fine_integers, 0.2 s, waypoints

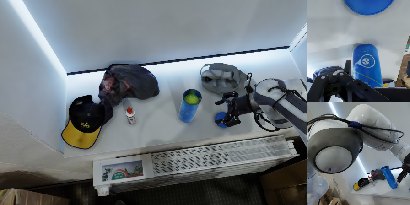R 576 -131 98, 6 67 -74, -99 13 4, 87. Camera 178 139 985, 45 0 -89, -1 -100 -1
57628,-13061,9775,-16488,19119,6870,8728

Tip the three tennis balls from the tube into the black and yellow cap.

58941,-10976,12147,-14431,16186,8886,8760
